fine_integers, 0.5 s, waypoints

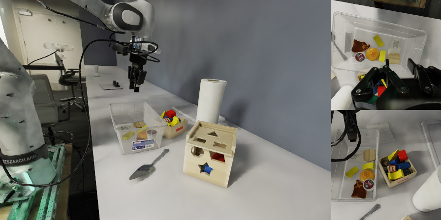R 403 89 215, -14 4 -99, -14 99 6, 50. Camera 205 -629 374, 43 84 -33, 90 -44 5
40321,8896,21454,2142,-29991,-817,4958

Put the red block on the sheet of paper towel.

60751,7203,12981,2542,-30295,-354,5020
